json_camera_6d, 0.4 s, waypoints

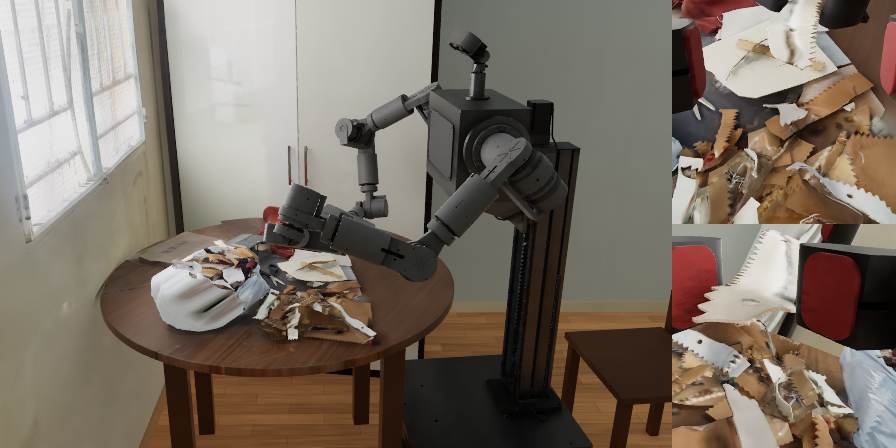R -24 50 1992, -25 22 -94, -90 -40 14, 9. L -53 54 1828, 10 8 99, 97 20 -11, 106. Camera 880, 0 -94 -34
{"right": {"position": [-0.024, 0.050, 1.992], "rotation": [0.348, -0.889, -0.298, -0.904, -0.402, 0.144], "gripper": 0.009}, "left": {"position": [-0.053, 0.054, 1.828], "rotation": [0.203, -0.977, 0.059, 0.974, 0.196, -0.112], "gripper": 0.106}}

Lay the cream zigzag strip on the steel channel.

{"right": {"position": [-0.023, 0.048, 1.994], "rotation": [0.356, -0.886, -0.298, -0.906, -0.405, 0.121], "gripper": 0.001}, "left": {"position": [-0.052, 0.053, 1.829], "rotation": [0.229, -0.972, 0.047, 0.967, 0.222, -0.124], "gripper": 0.106}}
